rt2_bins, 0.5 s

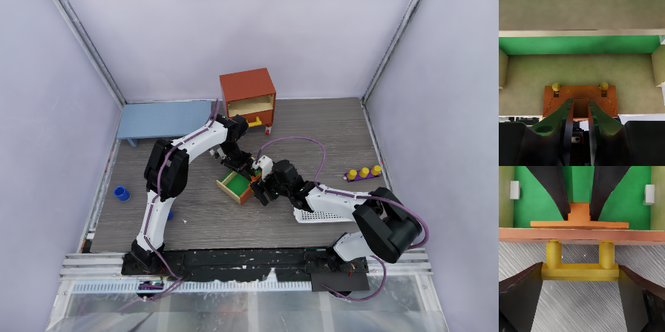R 254 -67 58, 50 59 -63, 76 -65 0, 68. L 293 -21 71, -25 -31 -92, 76 -65 1, 15. Camera -164 -24 929, 51 0 -86, -1 -100 -1

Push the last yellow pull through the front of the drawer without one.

0 128 128 127 128 128 128 181 128 128 128 128 128 128 255
